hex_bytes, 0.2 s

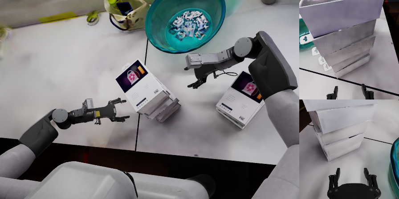R -158 810 322, -83 56 -4, -11 -9 99, 65. L -454 827 219, 77 60 21, 21 8 -97, 66. Camera 896, -36 89 27, 93 38 0

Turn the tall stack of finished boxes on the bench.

7A581194F8688167B51787CD8AB8A77BD81885F118
